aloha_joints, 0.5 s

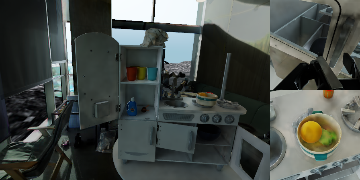R joints -38 44 -43 -105 85 76 -74, 383 -450 -121, 79 51 -33, 12 41 90, 43. Camera 50 510 318, 87 -44 -23, -45 -89 3
[-0.655, 0.773, -0.749, -1.826, 1.486, 1.318, -1.297, 0.48]

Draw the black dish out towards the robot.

[-0.652, 0.766, -0.747, -1.837, 1.488, 1.321, -1.296, 0.49]
